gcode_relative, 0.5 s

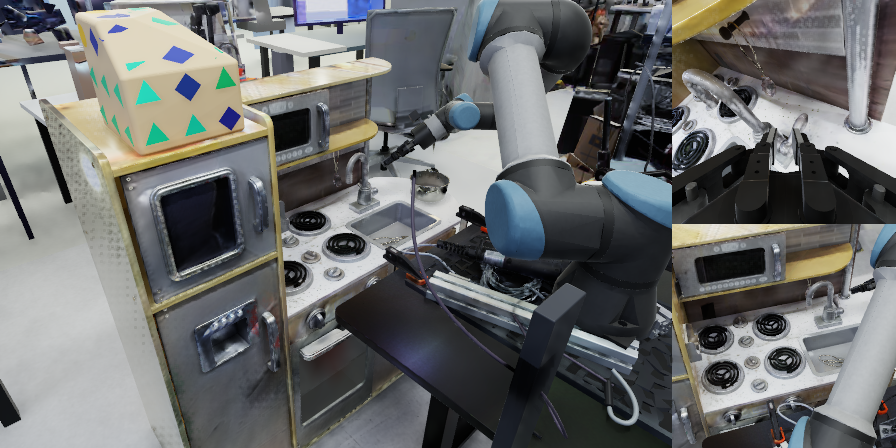R 746 -257 135, 44 68 -59, 60 -71 -37, 17. Camera -151 709 703, 65 -55 -52, -64 -77 0

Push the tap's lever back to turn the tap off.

G91 G1 X-22.0 Y-6.3 Z-5.6 A-2.9 B-0.6 C0.6 S50.1
